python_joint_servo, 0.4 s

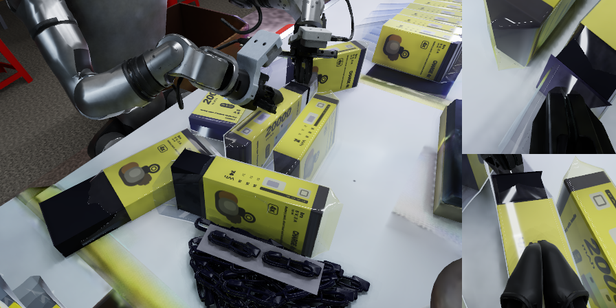R joints -53 -16 29 -3 -3 51 53, 318 63 110, 25 77 -58, 97 -23 12, 0. L joints -36 53 -14 5 -24 46 -55, 319 151 82, 36 -61 -70, -78 -61 13, 0. Camera 567 -354 446, -48 53 -70, 78 63 -5
right.servo_j([-0.925, -0.277, 0.499, -0.053, -0.061, 0.889, 0.923])
right.gripper.move(0.000)
left.servo_j([-0.623, 0.924, -0.238, 0.081, -0.415, 0.808, -0.957])
left.gripper.move(0.000)

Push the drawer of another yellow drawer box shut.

right.servo_j([-0.895, -0.277, 0.526, -0.043, -0.063, 0.931, 0.924])
left.servo_j([-0.640, 0.872, -0.250, 0.011, -0.423, 0.877, -0.911])
